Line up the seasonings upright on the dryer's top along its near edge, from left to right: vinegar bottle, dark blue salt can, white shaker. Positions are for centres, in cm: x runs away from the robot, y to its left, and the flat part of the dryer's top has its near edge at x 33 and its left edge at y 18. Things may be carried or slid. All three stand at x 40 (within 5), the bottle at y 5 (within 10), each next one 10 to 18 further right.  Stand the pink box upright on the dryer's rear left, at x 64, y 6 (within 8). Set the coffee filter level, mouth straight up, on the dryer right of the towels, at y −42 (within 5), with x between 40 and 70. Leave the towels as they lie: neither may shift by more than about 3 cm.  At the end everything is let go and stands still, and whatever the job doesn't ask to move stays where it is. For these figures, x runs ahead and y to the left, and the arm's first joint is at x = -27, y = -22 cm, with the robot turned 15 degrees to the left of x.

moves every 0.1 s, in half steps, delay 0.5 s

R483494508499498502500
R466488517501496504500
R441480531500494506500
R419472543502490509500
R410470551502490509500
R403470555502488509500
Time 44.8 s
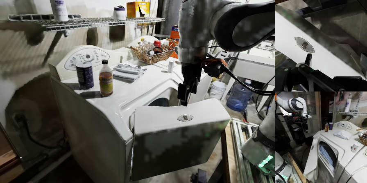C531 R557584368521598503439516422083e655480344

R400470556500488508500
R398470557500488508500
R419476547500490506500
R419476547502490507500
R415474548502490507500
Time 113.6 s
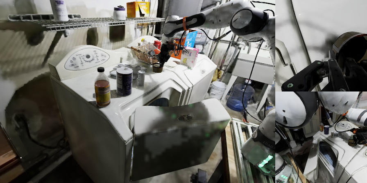C531 R552606513492600494418490443012e623517419

hold
hold
hold
hold
hold
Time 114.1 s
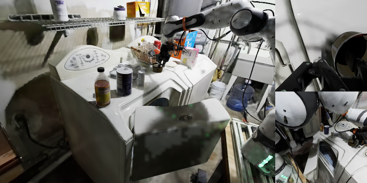C531 R552606513492600494418490443037e623517418

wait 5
R502478501
R503460503
R515422506502498501500
R527392508
R560380516505492504540
R588380526510488507540
R614392531514482510540
R629406530514480510535
R618428522514480510527
R602446515514482510518
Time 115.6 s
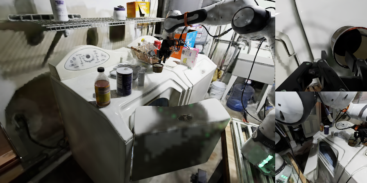C531 R553596515491600497418491444038e624514417

R585458510514482510509
R556476500510484507500
R556480502510484507500
R560480507512484508500
R573478513514482508500
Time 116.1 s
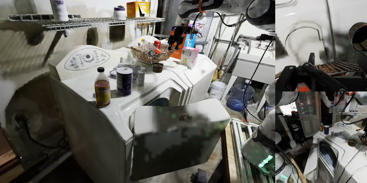C531 R573575525484599506422491438079e633505412

R562484508512486508500
R566486509512484508500
R567488512512484508500
R577488516514482508500
R561492512512484508500
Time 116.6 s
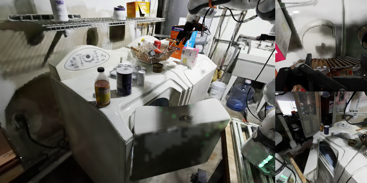C531 R585568529478597512427492432084e639500408

R563496512514484508500
R564498515514484508500
R572500517516482509500
R561500512512486508500
R555502510512486508500
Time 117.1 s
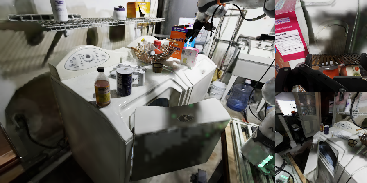C531 R600564534472594518431494428084e645497406

R543504509511486505500
R537506509511486505500
R531506507511488505500
R525508507509488505500
R519508506507490504500
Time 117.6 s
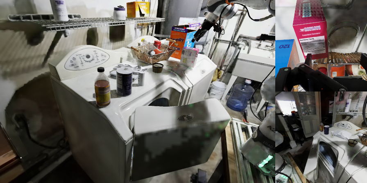C531 R613562539466591524436496423084e650497405

R510508503505490504500
R507508504505492504500
R507510506505492504500
R510510507505492504500
R512512510507490504500
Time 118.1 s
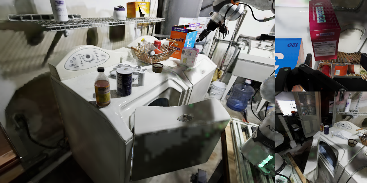C531 R621562541462589527439498421084e654497404

R510510509507492504500
R504510507506492502500
R499510504504492501500
R493510502504492501500
R493508502504494501500
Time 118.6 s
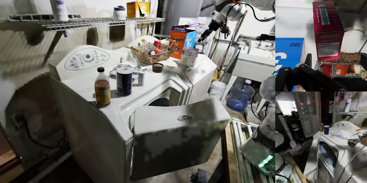C531 R624562542461588528440498420084e655497404

R495508503504494501500
R498510501
R500508500
R500504500
hold
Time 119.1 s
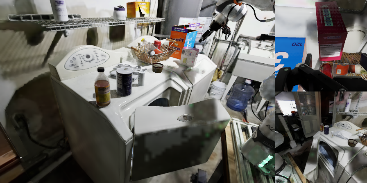C531 R626562543460587528441499419084e656497404

hold
hold
hold
hold
hold
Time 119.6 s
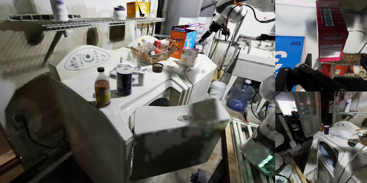C531 R625563543459587529443500418084e656498405

R493516504
R485534510498498499500
R474558517
R466574523
R467574526501496498500
R472568525
R481556522
R486544519
R493530517
R494526515
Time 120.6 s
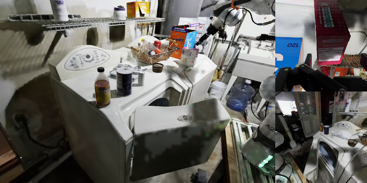C531 R622569544458586528444499417084e656499407

R495522515
R495522515
R495522515
R495522515
R495522515
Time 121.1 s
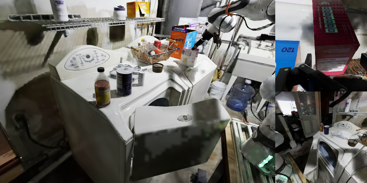C531 R617578547457586527445499417084e656503411

R497520516
R500516515
R502510513
R504508514
R504506514
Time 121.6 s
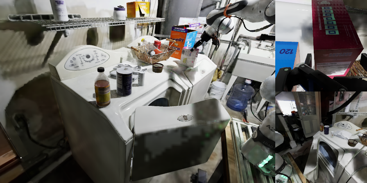C531 R616581547456586528445499417084e656504412

R504506514
R503504511
R502504509499500498460
R500502506498500499460
R499500502498500501460
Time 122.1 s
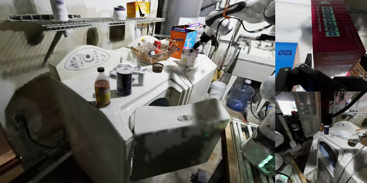C531 R615583548457586528445499417084e655505413

R501500498498500501460
R502500494496500501460
R500500494496500501460
R500500494498500501460
R501500496
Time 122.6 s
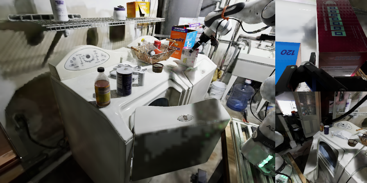C531 R616584550458586528446501416069e655506414

hold
hold
hold
hold
hold
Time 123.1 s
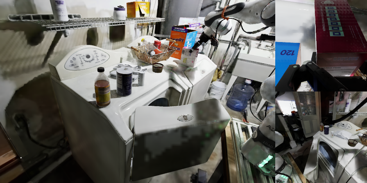C531 R615583550458587527446500416066e655507415

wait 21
R499480498
R499462496
R497418489
R496378484
R477350470
R460340459
R441370453500502500490
R432406449
R428440447
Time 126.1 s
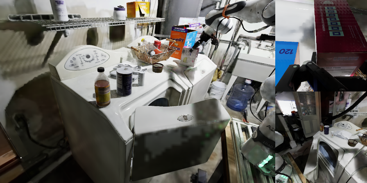C531 R615580548458587526446499416066e655505413

R447466461500502500490
R447474461
R445474461
R435472458502504501490
R447472468504504499490
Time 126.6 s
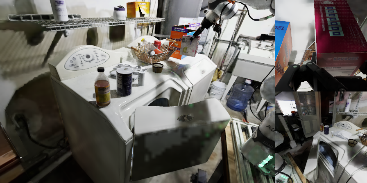C531 R606558540457587526448500415066e651497404

R443468467504504499490
R439466465504506499490
R432466461504506501490
R444468471506506502490
R442468470506506502490
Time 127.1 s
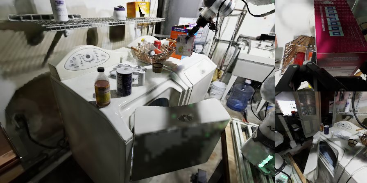C531 R594556530457587523450498413066e647492398

R439466467506506502490
R430466463506504502490
R441466472506504502490
R438466471506504502490
R435466473506506502490
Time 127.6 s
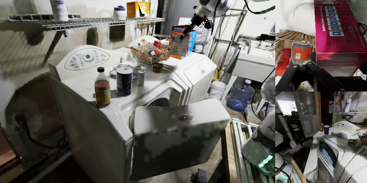C531 R582553522457587522451498413066e644489393

R426466468506506502490
R438470476506506502490
R436470475506504502490
R435470474506504502490
R427468472506504502490
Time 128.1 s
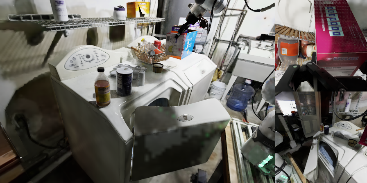C531 R570551513457588521453498412066e640486387

R439470482506504500490
R435470481506504500490
R433472480506504500490
R425472478506504500490
R437474486508504500490
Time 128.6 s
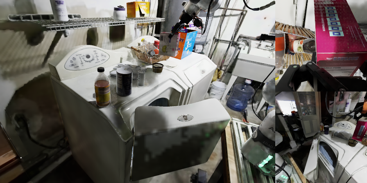C531 R557550505456587521454497411066e638485384

R434474485509504498490
R431474486509506498490
R420474481506504500490
R432474490506504502490
R426474491506504502490
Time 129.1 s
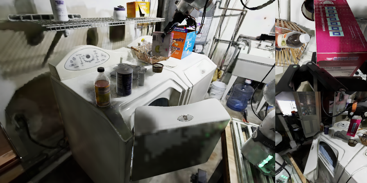C531 R544549497455587519455497411066e635485382

R422474496508504502490
R409476492508504502490
R419474499505502504490
R413474499505502506490
R410472503505502506490
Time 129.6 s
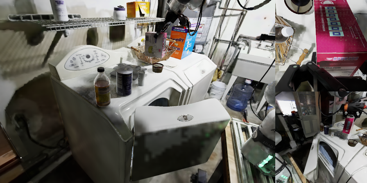C531 R532549489456588519456498410066e633485381

R400474500505502506490
R413474506505504506490
R408474502505504506490
R406474501505504506490
R396474499505502506490
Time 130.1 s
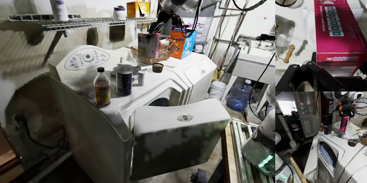C531 R520549481457588520456499410066e630486382

R412476503505502506490
R410480503505502506490
R410482503503504505490
R401484498503504505490
R416484502503504505490
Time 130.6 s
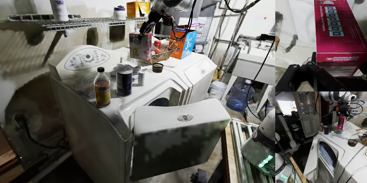C531 R507549475457588520457499410066e626488385

R415488500503504503490
R413492499503504503490
R406494495504504501490
R419494499
R417498498503504503490
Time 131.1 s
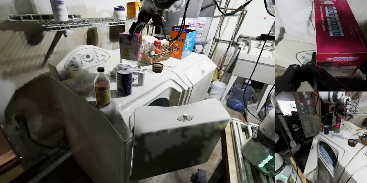C531 R493549468456588519459499409066e620492388

R415502498503506503490
R410506494504506501490
R421502500504506501490
R420506497504506501490
R418510495504506501490
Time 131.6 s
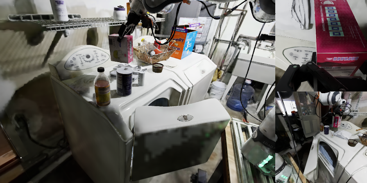C531 R479552461455587518461499408066e613496391

R411514490504506501490
R424510496504506501490
R420514495503506503490
R418516495505506504490
R411520490506506502490
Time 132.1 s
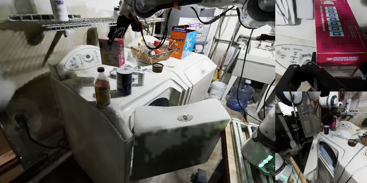C531 R467555455455587518461499408066e605502392

R424514496506506502490
R424524496506508502490
R425536499506508502490
R436534504506508502490
R447548509506508502490
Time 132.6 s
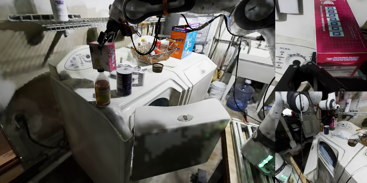C531 R456560447454588516463498407066e596510392

R460554515508508502490
R470544523508508502490
R476538524507508504490
R478530525508508507490
R481526523508508507490
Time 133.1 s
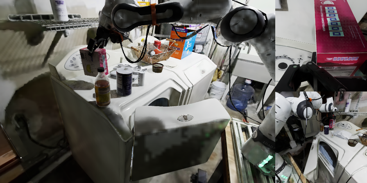C531 R446567442455588516463498407066e588519391

R484524520509506505490
R486516519510506503490
R489510517510506503490
R488508519509506505490
R489508517507506504490
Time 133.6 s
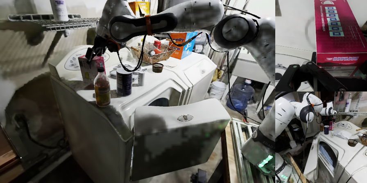C531 R442578441455588515463497407066e584524391

R491512518507506504490
R491514518508506502490
R490510520507506504490
R490506520508508502490
R490506520508508502490
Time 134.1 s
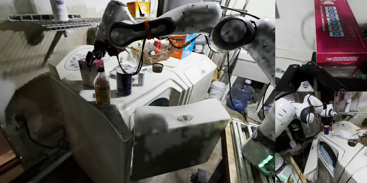C531 R442583441455588515463497407066e584526392

R491504518508506502490
R491504518508506502490
R491504518508506502490
R491504516506506502490
R491504510
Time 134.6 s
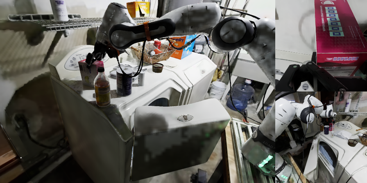C531 R442584441455588516463497407066e584526392

R492502506
R494502505
R494502505
R494502505
R494502505499500502517
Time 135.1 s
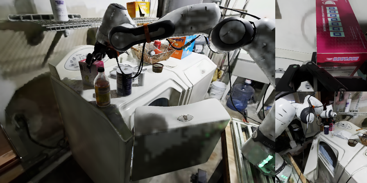C531 R441584443455587519461499408066e583526392

R497502503500500500517
R498502501500498500517
R498500499500498500512
R498492499
R498490499
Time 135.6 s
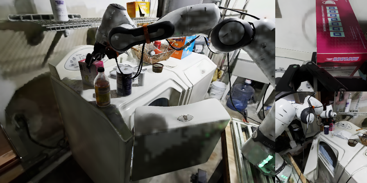C531 R441585443455587520460500408066e583527392

R501490498
R501494498
R503498497
R503500497
R505500497
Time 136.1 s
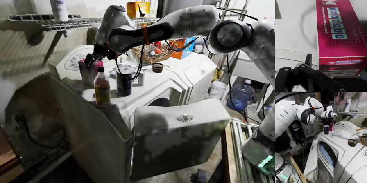C531 R440586444455587520460500409083e583528392

R505500497
R512482495
R519464491
R538424484
R555394475
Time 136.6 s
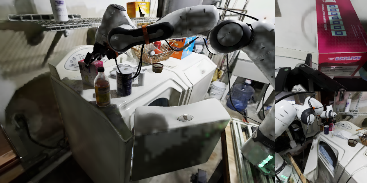C531 R440585444454587520460500408083e582528392

R572378469
R582376464495502494500
R575406466495502494500
R565436469495500494500
R549476475493500494500
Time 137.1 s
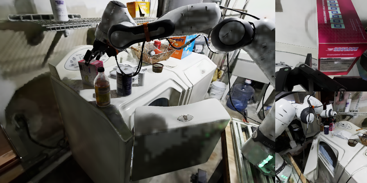C531 R440579444453586521460500408083e584525391

R535500481493500494500
R525512485493500496500
R520514487492500498500
R519510487494500498500
R518506489
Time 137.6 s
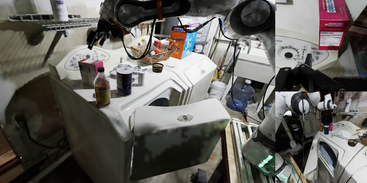C531 R448557441453585522460502408083e592512388

R515500490
R511498493
R505498497
hold
R496502501
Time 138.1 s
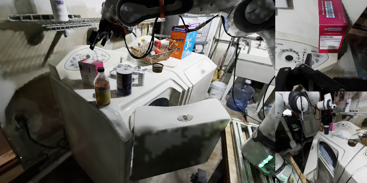C531 R450558440454586521460501408083e593510388

R494502500
R495500503
R495500503
R495500503
R495500503
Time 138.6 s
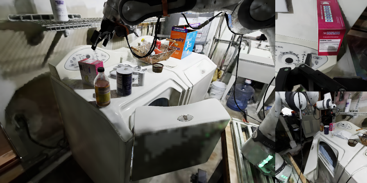C531 R453558438455587520460500408083e595507387

R495500503
R495500503
R495500503
R495500503
R495500503
R495500503
R495500503
R496500501
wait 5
